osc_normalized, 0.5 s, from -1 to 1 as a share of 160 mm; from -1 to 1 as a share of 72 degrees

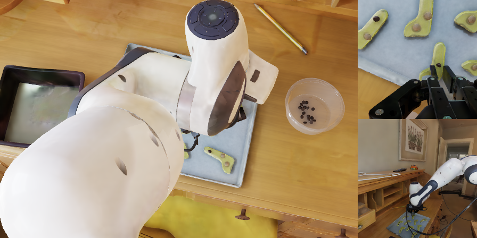R 680 -92 30, 8 -18 -98, 92 39 0, 12. Camera 323 -14 843, 36 3 -93, 8 -100 0

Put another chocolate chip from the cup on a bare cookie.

[0.033, -0.521, 0.290, -0.013, -0.002, -0.070, 0.71]
